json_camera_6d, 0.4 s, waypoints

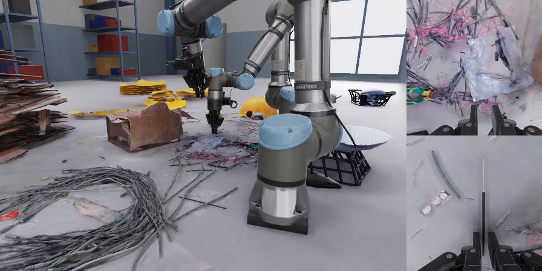R 59 -23 1451, 0 96 26, 55 22 -81, 13. L -12 -171 1152, 15 87 46, -82 -15 55, 20. Camera 377, 0 -96 -26
{"right": {"position": [0.059, -0.023, 1.451], "rotation": [0.836, -0.146, 0.529, 0.549, 0.218, -0.807], "gripper": 0.013}, "left": {"position": [-0.012, -0.171, 1.152], "rotation": [-0.548, 0.463, -0.697, -0.823, -0.149, 0.548], "gripper": 0.020}}

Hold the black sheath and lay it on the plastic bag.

{"right": {"position": [0.059, -0.021, 1.452], "rotation": [0.841, -0.147, 0.521, 0.541, 0.218, -0.812], "gripper": 0.013}, "left": {"position": [-0.012, -0.171, 1.152], "rotation": [-0.549, 0.465, -0.695, -0.822, -0.148, 0.550], "gripper": 0.020}}
